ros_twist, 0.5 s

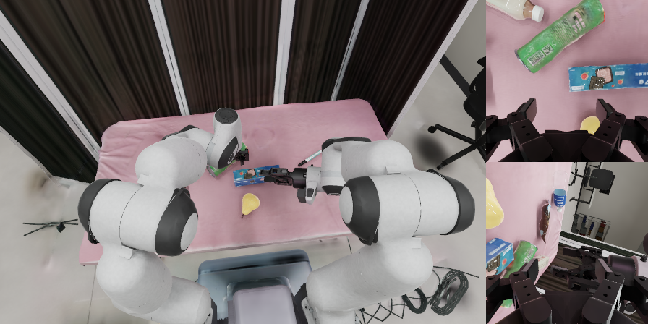R 411 -64 213, 28 94 -21, -19 27 94, 70. L 498 60 181, 14 1 -99, 1 -100 -1, 74. Camera -140 29 1135, 56 -1 -83, -7 -100 -3

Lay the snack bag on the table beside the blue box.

right_twist: {linear: {x: 0.003, y: 0.011, z: -0.003}, angular: {x: 0.06, y: 0.04, z: -0.07}}
right_gripper: {position: 0.070}
left_twist: {linear: {x: -0.002, y: -0.006, z: 0.002}, angular: {x: 0.00, y: 0.00, z: 0.00}}
left_gripper: {position: 0.074}
